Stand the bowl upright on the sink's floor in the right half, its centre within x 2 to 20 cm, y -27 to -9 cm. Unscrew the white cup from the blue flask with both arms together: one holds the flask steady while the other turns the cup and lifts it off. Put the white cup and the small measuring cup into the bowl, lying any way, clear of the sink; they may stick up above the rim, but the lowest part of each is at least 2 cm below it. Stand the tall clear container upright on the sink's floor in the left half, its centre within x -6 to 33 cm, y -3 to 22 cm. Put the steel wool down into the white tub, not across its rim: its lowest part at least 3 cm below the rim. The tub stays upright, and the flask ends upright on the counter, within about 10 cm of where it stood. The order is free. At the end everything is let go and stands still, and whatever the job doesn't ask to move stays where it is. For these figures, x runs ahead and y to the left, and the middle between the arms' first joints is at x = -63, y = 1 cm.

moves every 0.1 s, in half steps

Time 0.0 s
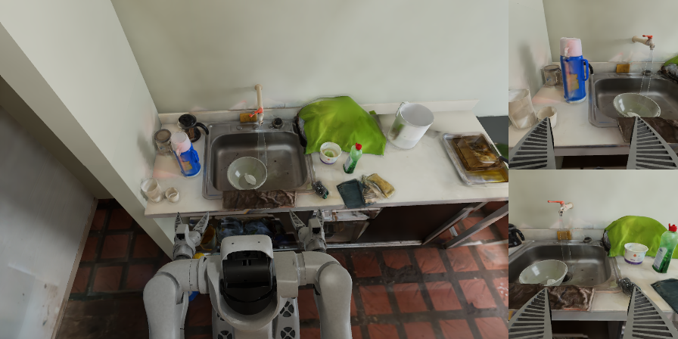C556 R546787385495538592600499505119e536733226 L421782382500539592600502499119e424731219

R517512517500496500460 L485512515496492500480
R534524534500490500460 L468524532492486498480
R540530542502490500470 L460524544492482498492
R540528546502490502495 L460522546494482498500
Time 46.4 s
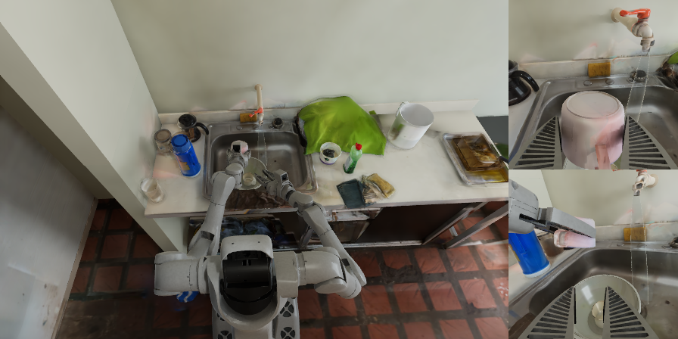C556 R497805447444537575583518553044e569776304 L470791476503558581600505493096e428767339

R568516495490508498500 L520572499488514499490
R568516495490508498500 L518572499488514499490
R566516495490508500500 L518570499488514499490
R562514495490508500500 L516570501488512499490
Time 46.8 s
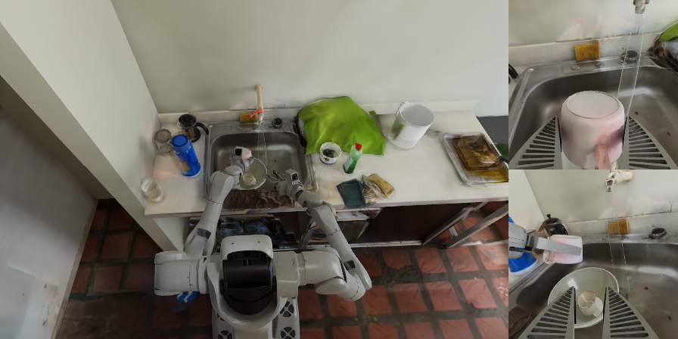C556 R510807447449542575586521547044e572775303 L474806475510565575598504483096e424765341

R558514495490508498500 L516572501488510499490
R552512497492508498500e502498494 L514572503488510499490e477480521
R550508498494506498500e502500496 L512570503490510500490e479480523
R542508496494506500500 L502568506492506500490
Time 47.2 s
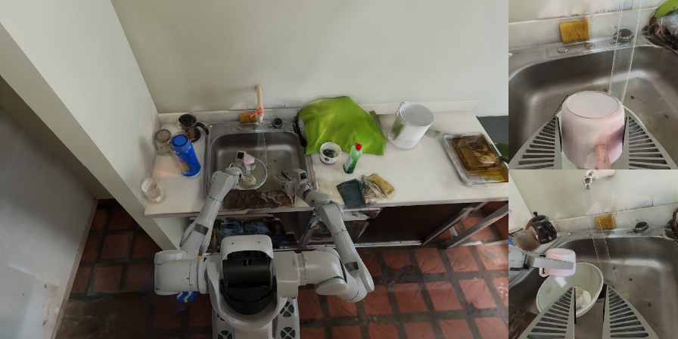C556 R521809447453546576588522541044e574774303 L477820476515571569597503476096e421762345

R542508498494506500500 L506570506490504500490
R536508498494504500500 L506572508490504500490
R536506500494504498500 L506568510492502500490
R530506497494504498500 L504562510494500500490
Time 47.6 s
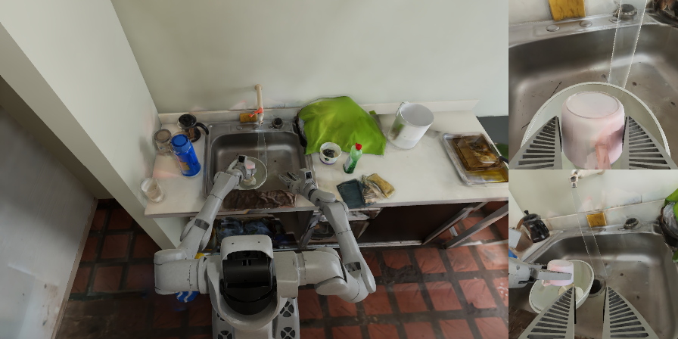C556 R528809447456549575590523538044e575773303 L478835477516575564596502474096e422758349

R526504499 L504552508
R520500501498504500500 L504540508496502500490
R512502501 L502522506
R510504498 L502516506
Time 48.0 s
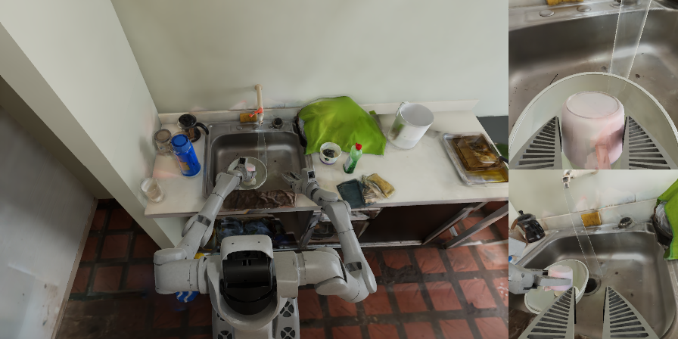C556 R531809447457550575590523536044e576773303 L478842478516577562596501473096e424755353

R510502498 L504520506
R510504498498502500500 L504524502498500500490
R510504498 L504516504
R510504500 L504510504
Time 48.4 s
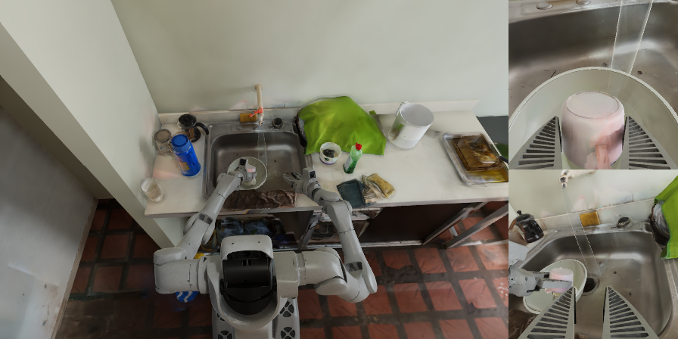C556 R533809447458550575591524535044e576773303 L478846478516577561596502473096e426754354

R508502500 L502510502
R506502498 L502512502498500500490
R506502498498500500500 L504512502
R506502498 L504508504
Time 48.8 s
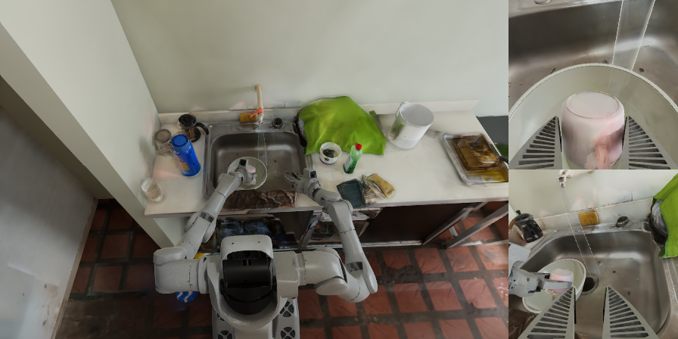C556 R534810447458551575591524535044e576773303 L478849478516578561596502473096e427752356

R506502500 L504506502
R504500502 L502502502
L504500502
hold
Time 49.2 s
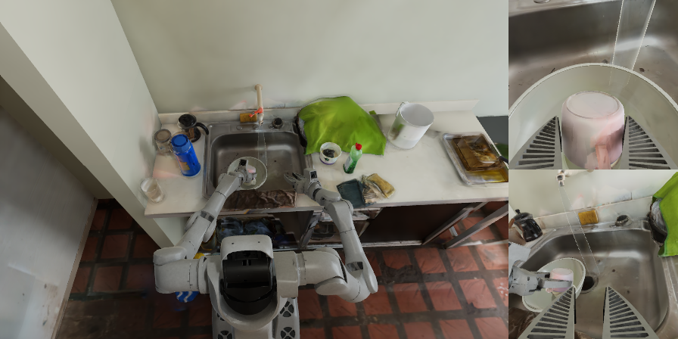C556 R534810447458551575591524535044e576773303 L478849479516578561596502473096e427752356

hold
hold
hold
hold
hold
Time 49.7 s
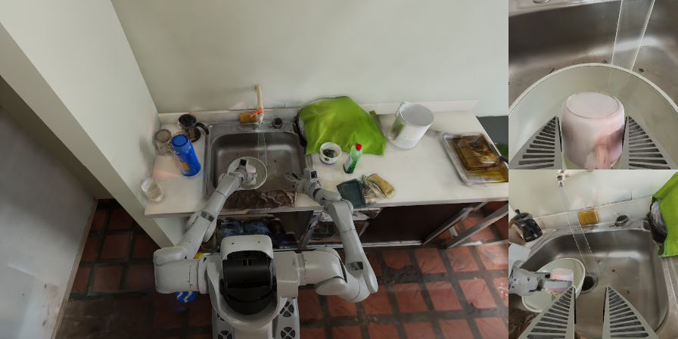C556 R534810447458551575591524535044e577773304 L478849479516578561596501473096e427751356

L500500500500500500518
L500500500500500500518
L500500500500500500514
hold
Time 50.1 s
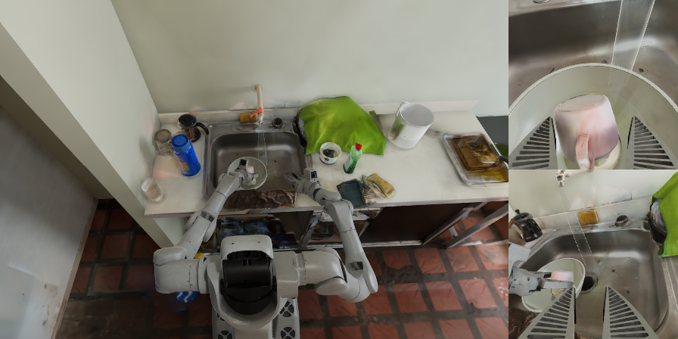C556 R534810447458551575591524534044e577773304 L478849479516578561596501473113e427751356

hold
hold
hold
L497474486502498500500
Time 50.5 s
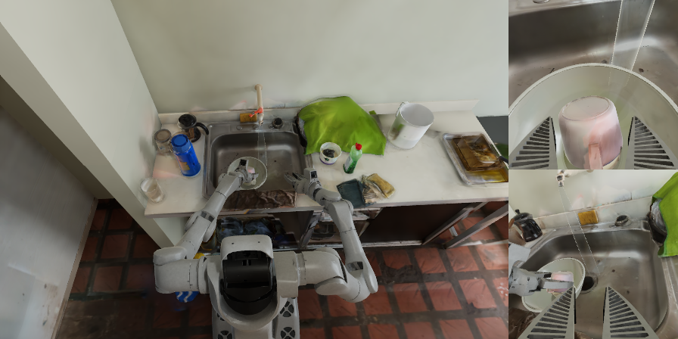C556 R534810447458551575591524534044e577773304 L478848479516577561596502473113e427753355

L493450472504496498500
L488448457
L486454451500496500500
R492504502496504500500 L488450453502494500500
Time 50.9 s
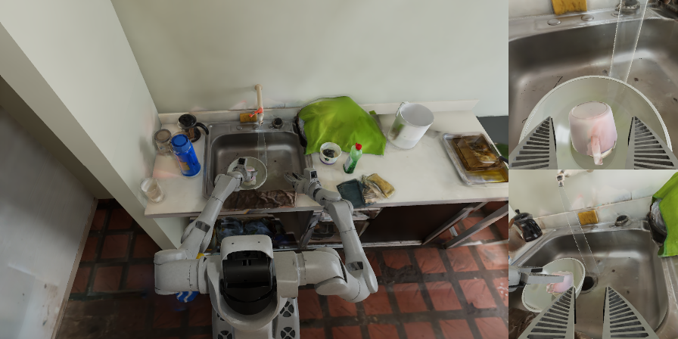C556 R535810447459552575591524534044e576773304 L477834473514575565597502476113e422761346

R484508503494506498500 L490452453504496498500
R472508503492506500500 L482454453504496498500
R470508501492506500500 L472456453504494500500
R470508501492506500500 L466462452504492500500
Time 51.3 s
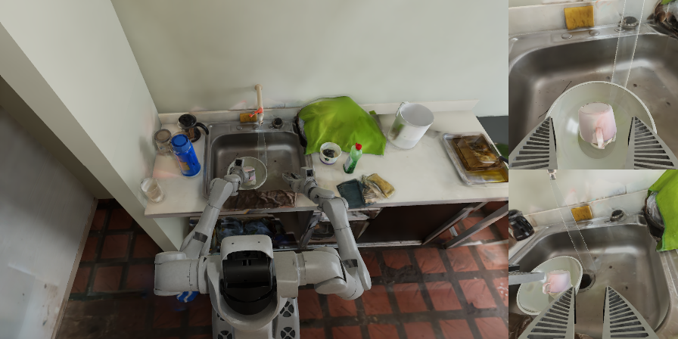C556 R532812448464556574593524527044e571775307 L472823466512572569598503480113e420768336

R470508501492506502500 L464466452504490498500
R470508503492506502500 L456470452506490498500
R470510503492506500500 L454474454506490498500
R470508503494506500500 L448476453506488500500
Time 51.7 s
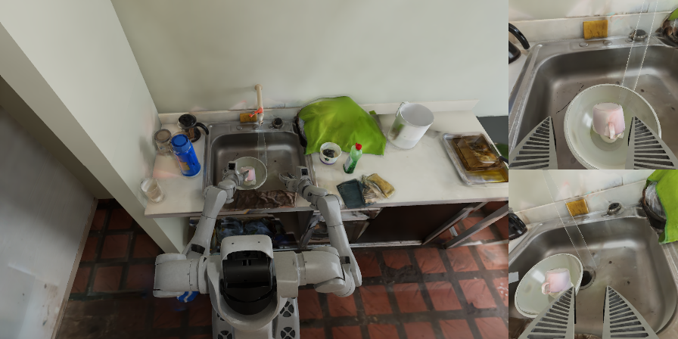C556 R528814449468560573595525521044e564777311 L463814459507568573599503488113e418773326

R468508500494506500500 L448476455506488500500
R468508500492506500500 L448476455506490500500e473514447
R468508500492506502500e479502521 L446478455506490500500e469510448
R470508503492506502500e485500519 L442474459508488500500
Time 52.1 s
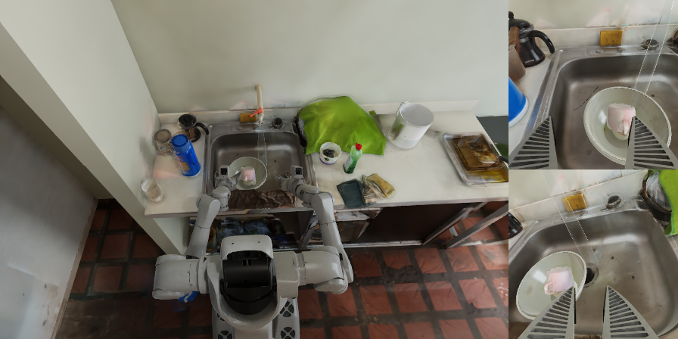C556 R523816449471564571595526515044e558778315 L453808451501563577600504496113e415776316

R480510505492506498500 L444474459508488498500
R476510505492506498500 L446476457506488498500
R470510503492506500500 L444476457506488500500
R470512503494506502500e483498515 L444478459504486500500
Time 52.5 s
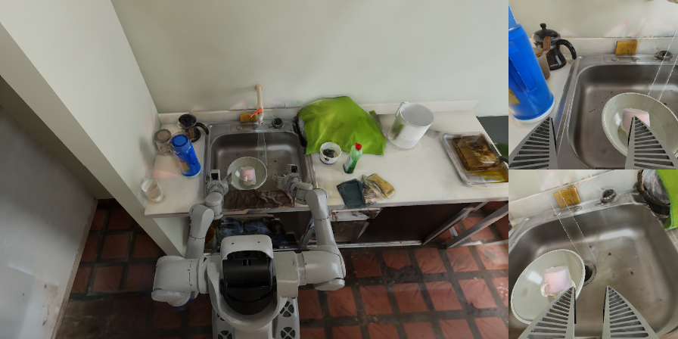C556 R519818450476568569596526508044e552778319 L441801444494559581600503505113e413778305

R470512503494504502500e493496516 L442480461504484500500
R484512507494506498500 L442484463504482498500
R480510507494506500500 L438486465504482500500
R472512505494504502500e487496517 L432488467504480500500
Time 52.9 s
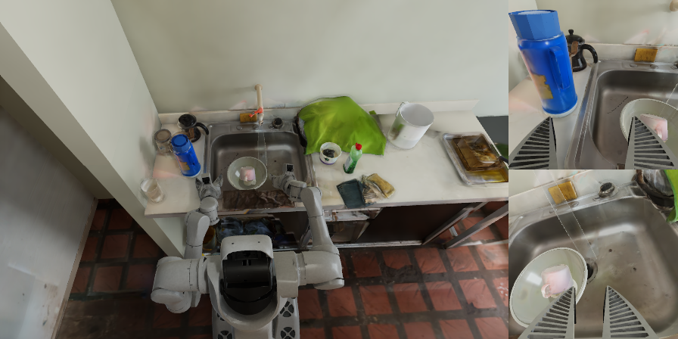C556 R515821451479571567597526503044e549778322 L429797438484556581598503517113e414779297

R474516505494504500500e493496518 L431490469502478500500
R487514511494504498500 L431494471502476500500
R483514511494504500500 L431494473502476500500
R480514509 L429498474500474500500e547506482
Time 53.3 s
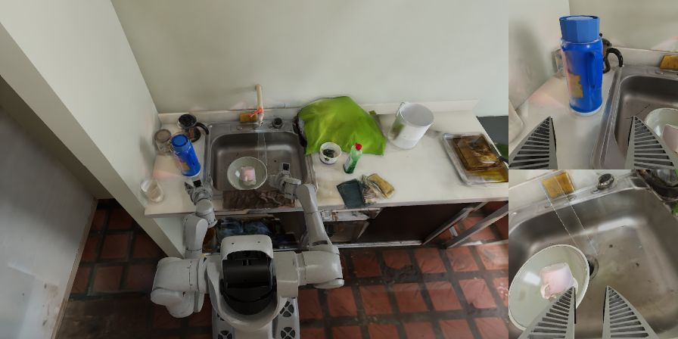C556 R512824453481574565597525499044e546777325 L414795433470554579594503534113e418780293

R480516507496502500500 L429498474500474500500e557506489
R487516511 L437504475498474498500
R487516513498504498500 L433504477498474498500
R489516513 L429502478500474498500
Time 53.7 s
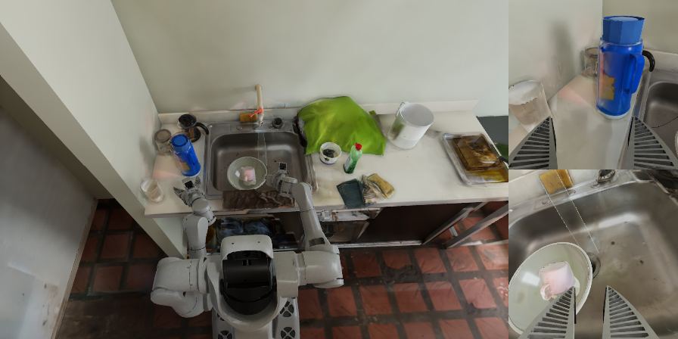C556 R510827455483575564597525497044e543776327 L400795429457555572587502550113e427781293

R489516513498502500500 L429498480500474500500
R491516514 L429500480500472500500e547500514
R491516514 L429498480500472500500e551498519
R491518514500502498500 L437502485500474496500
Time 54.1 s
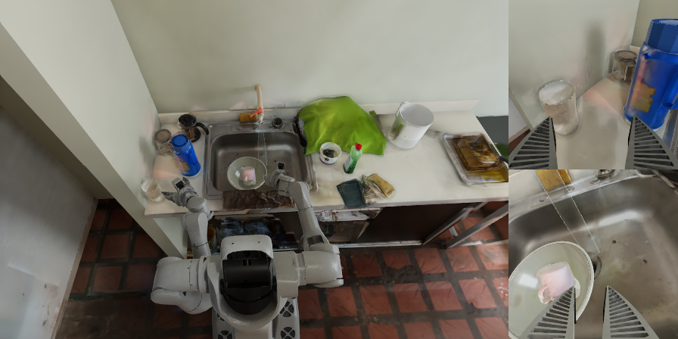C556 R508831458483576563597525496044e542775329 L385795425444555562575503566113e434781296

R493518516 L435502487500474498500
R494510510 L460500492500484498500
R498508508 L464504500500484498500e528494531
R496510508 L456508502498480498500e532492544
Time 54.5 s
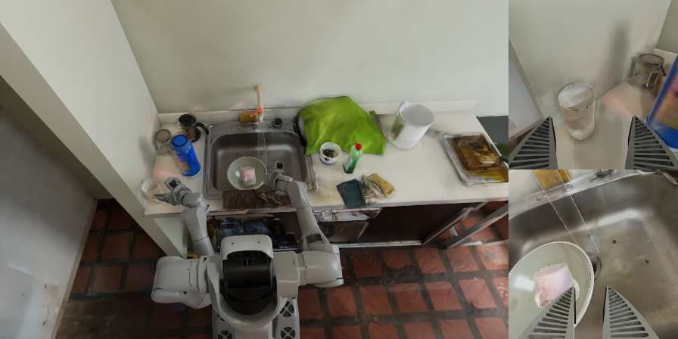C556 R507833460484576563597525495044e541775331 L375796423436555553566503575113e438780301

R498512510 L464510506498480496500
R498506506 L478502505500488498500
R500504504 L482502505500490498500
R498506504 L478508503498490498500
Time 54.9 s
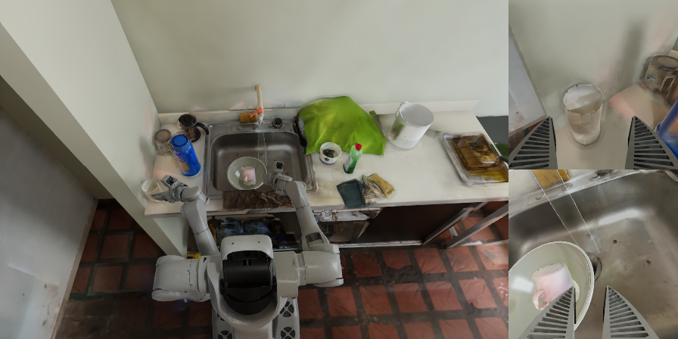C556 R507834461484576563597525495044e541774331 L370797424433557547559502581113e441779308

R498506506 L480506505498490498500
R498506504 L482504505498490498500
R500504504 L484502503500492498500
R500504502 L488502501500494498500
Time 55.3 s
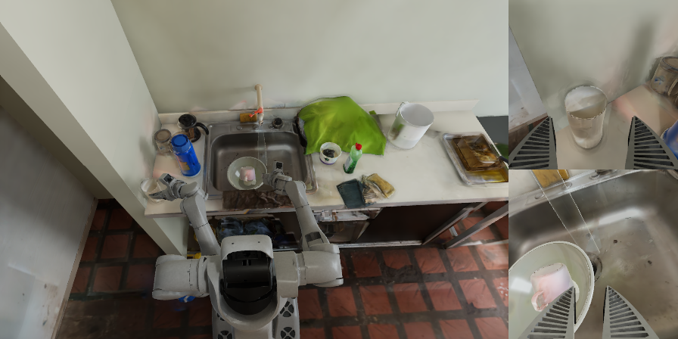C556 R507835462484576563597525495044e541774332 L367798425431558543554502584113e442778312

R500504502 L488504499498494500500e513494517
R498504502 L488504501498494500500e513492519
R498504502 L492504506500494498500
L492502504
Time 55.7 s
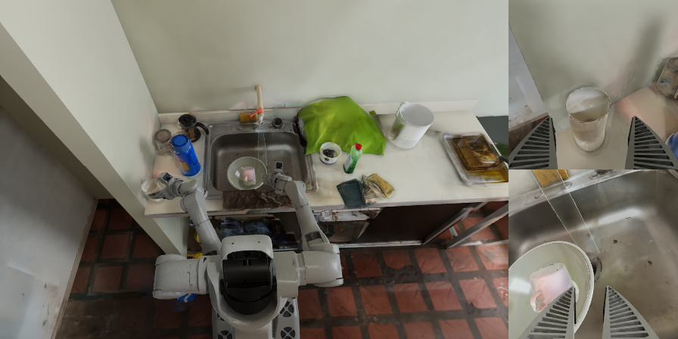C556 R507836462484576563597525495044e541774332 L365799426430559540551502586113e443776315

L496502500
L496502496
L496500494
L496500494
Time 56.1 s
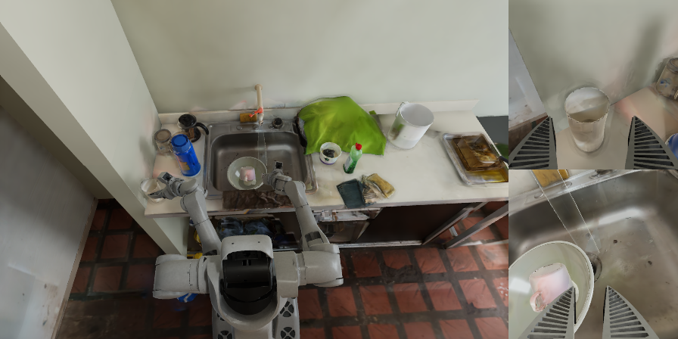C556 R507836462484576563597525495044e541774332 L365799426430559540551502586113e443776316

L496502494
L498502496
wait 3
R495518516 L482514505500496500500
R491536530 L463526512500494500500
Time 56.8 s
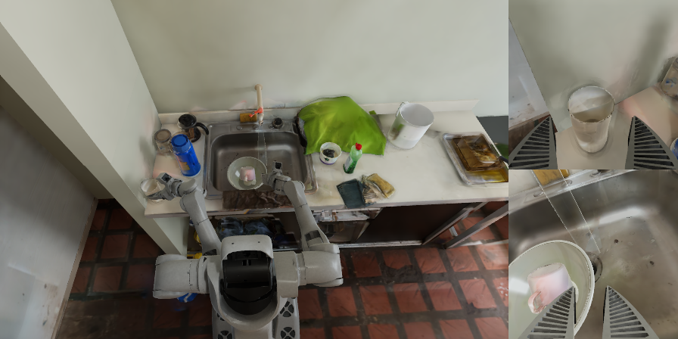C556 R506839464484576563597524495044e541773333 L362801426429559538549503587113e443776316

R492538534 L461526520500494500500
R494528532 L469520522502496500500
R495522526 L477514523502496500500
R495512516 L487508515
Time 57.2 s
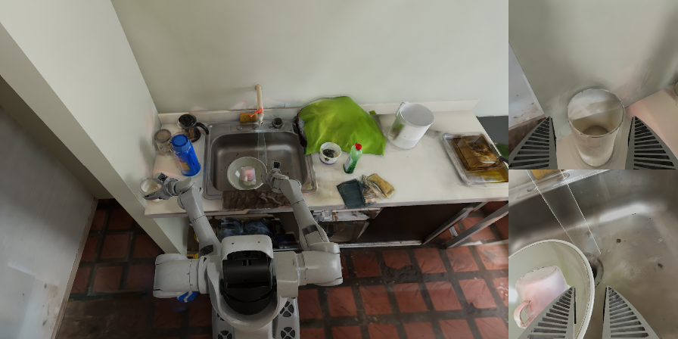C556 R504845469484576563597524495044e539771338 L356805428427559535545503589113e439776320

R495510512 L491506516
R495512512 L489508511
R497512512 L489508513502498498500
R498508510 L491506514
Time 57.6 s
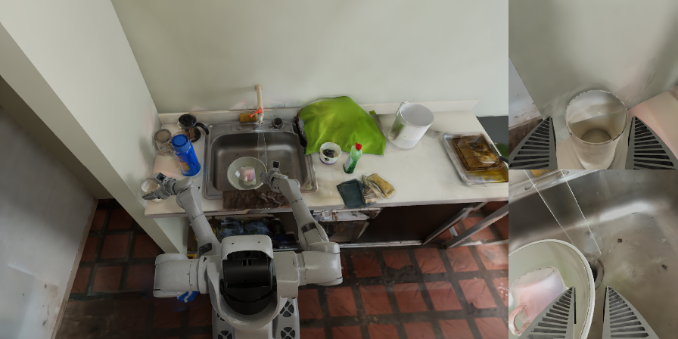C556 R504847471484576563597524495044e538770340 L353807429427559534544503590113e438776321

R498508508 L495504514
R498508508 L494506510
R498508508 L494506510
R496506508 L493506512502498500500
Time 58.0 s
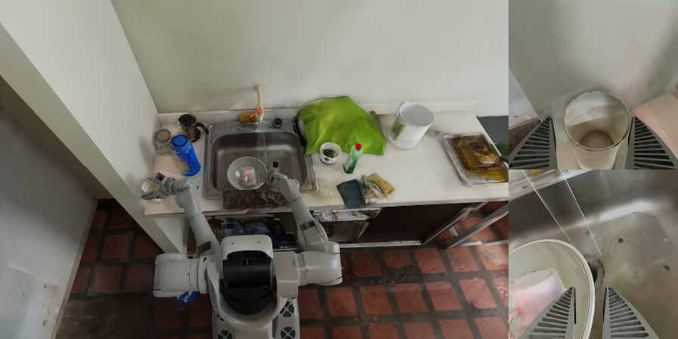C556 R503849473484576563597524495044e537769341 L351808429426559533543503590113e437775322

R498504506 L497504512
L500500508
L500498504
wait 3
R498500500500500500494 L500498502500502498494
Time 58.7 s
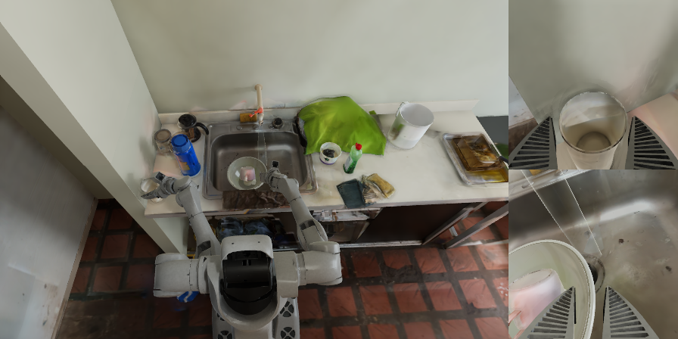C556 R503849473484576563597525495043e537769342 L351809430426559533542503591112e437775323

R498500500500500500494 L500500502500502498494
R500500500500500500488 L502500502500500500488
R502500500500500500488 L502500502502500500488
R502500500500500500488 L502500502500500500488
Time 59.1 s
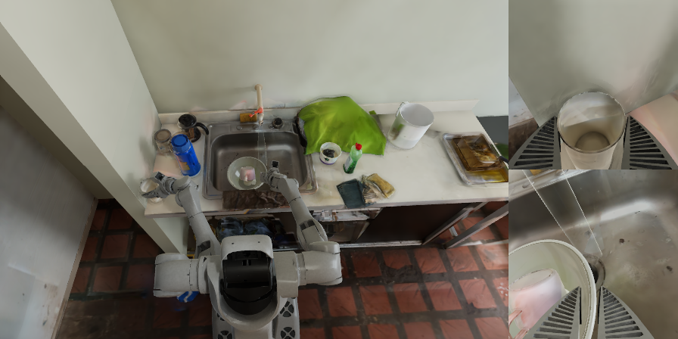C556 R503849473484576563597525495025e537769342 L351809431426559533542502591099e437775323

R500500500500500500488 L502500500500500500488
R500500500500500500488 L502500500500502500494
R500500500500500500491 L502500500500500500494
R500500500500500500494 L500502500500500500494
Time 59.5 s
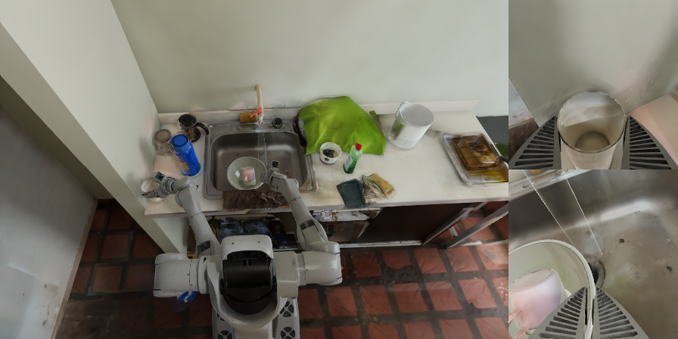C556 R503849473484576563597525495009e537769342 L351809431426559533543502590099e437775323

R500500500500500500495 L500502500500500500504
R500500500500500500495
R500500500500500500495
R504494500500500500504 L512474497
R506488500 L524448495
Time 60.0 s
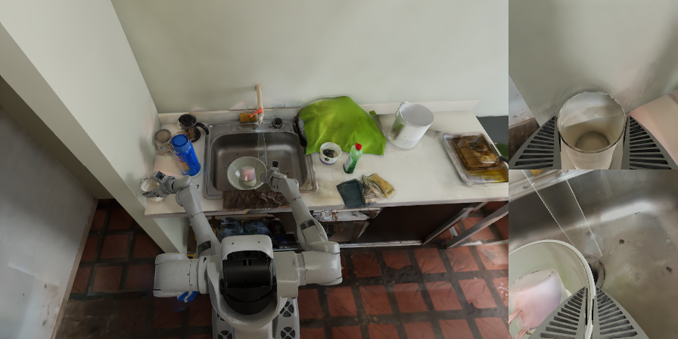C556 R503848474484575564597524495008e537769342 L353806430426559534543502590099e438775323

R506486498 L540446498500506500500
R506486498 L548452500500510500500
R508486494 L558474499498516500500
R512486495 L564492499498520500500
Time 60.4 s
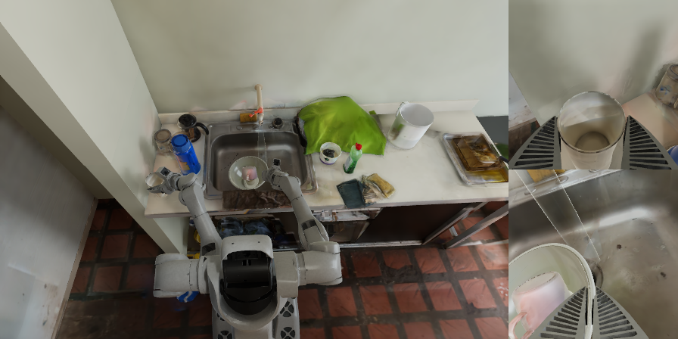C556 R505845474484575564597524495008e538769342 L364797432430558541551501586099e442775321

R516490497 L568504501498522500500
R520492497 L568508503498522500500
R524496497 L570508505498524500500
R526498497 L570508505498524500500
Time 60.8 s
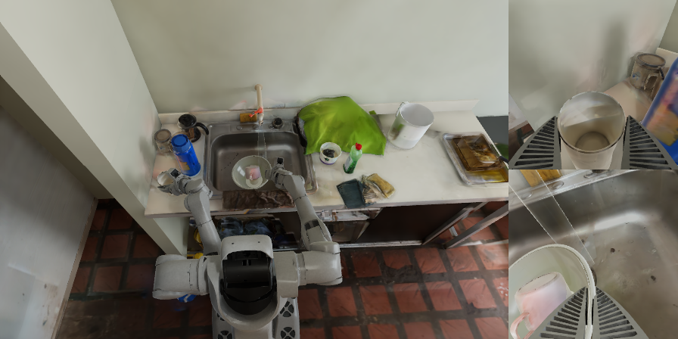C556 R510843475485575564597524495008e541769342 L378797434437558551564501577099e443777314

R526500495 L568506505498524500500
R526502497 L568506505498524500500
R526504497 L568506505498524500500
R528504497 L568506505498524500500
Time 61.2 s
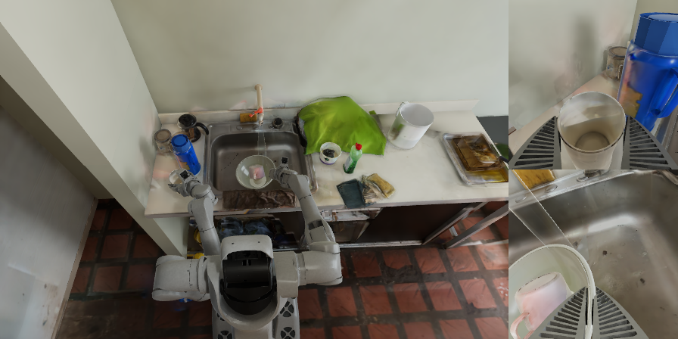C556 R516843475485575564597524495008e545769342 L393797436447559561576502565099e442778309

R530504495 L568506507498524500500
R530504495 L568506509500524500500
R528504497 L567504513500524500500
R528502497 L567504513498524502500
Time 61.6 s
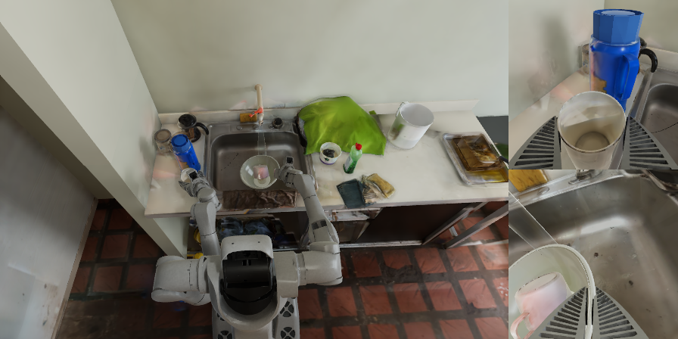C556 R522843476485575564597524495008e548768343 L407797439458559569586502551099e439779305

R530502497 L567504519498524502500
R530502497 L565504525500524500500
R528504497 L563502531500524500500e461502514
R528504497 L560502535498526502500e457500522
